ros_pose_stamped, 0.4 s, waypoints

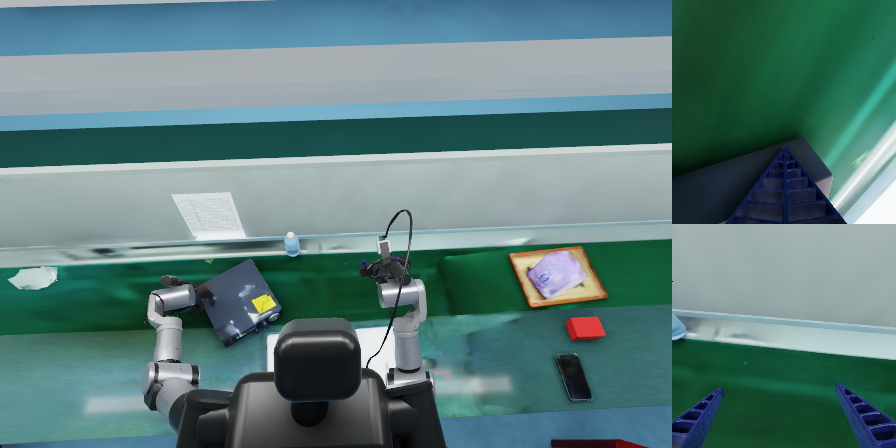R 533 -225 218, 79 11 -60, 15 -99 1, 103. L 503 437 27, 39 7 -92, 80 46 38, 0. Camera -139 -49 1429, 56 -2 -83, -5 -100 0
right_pose: {position: {x: 0.5328, y: -0.2247, z: 0.2183}, orientation: {x: -0.891, y: -0.069, z: -0.447, w: 0.027}}
right_gripper: {position: 0.1034}
left_pose: {position: {x: 0.5029, y: 0.4372, z: 0.0270}, orientation: {x: 0.501, y: 0.842, z: 0.133, w: 0.152}}
left_gripper: {position: 0.0000}

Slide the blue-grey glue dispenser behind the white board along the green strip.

left_pose: {position: {x: 0.5182, y: 0.4199, z: 0.0415}, orientation: {x: 0.521, y: 0.824, z: 0.143, w: 0.170}}
